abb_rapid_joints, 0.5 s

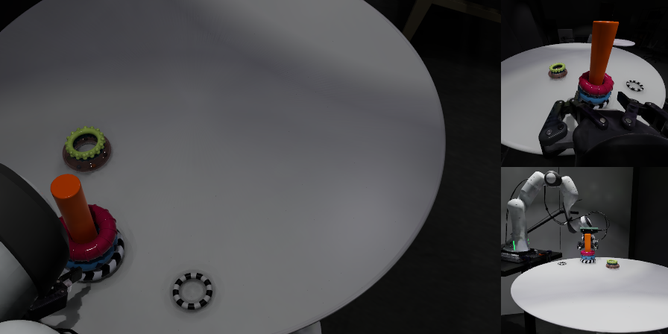R joints 31 38 3 -118 -77 108 -23, 543 106 67, 45 -80 -39, -87 -49 0, 88. Camera -2 -7 938, 55 -19 -81, -34 -94 -1
MoveAbsJ [31.4,38.1,2.9,-117.9,-77.5,107.9,-23.5], vmax, fine, tool0;
g_MoveTo 88.0;

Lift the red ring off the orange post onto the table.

MoveAbsJ [29.6,38.0,2.7,-118.0,-79.1,108.8,-23.7], vmax, fine, tool0;
